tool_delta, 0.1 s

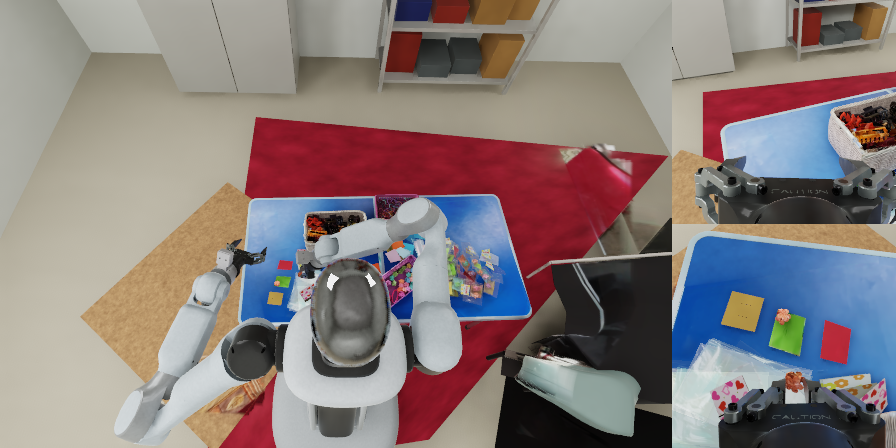R -116 1360 476, -38 92 4, -11 -9 99, 20. L -279 1190 535, 24 59 77, 95 1 -30, 101. Camera 1432, 2 89 46, 100 -2 0

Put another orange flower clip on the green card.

R532505517504502488487
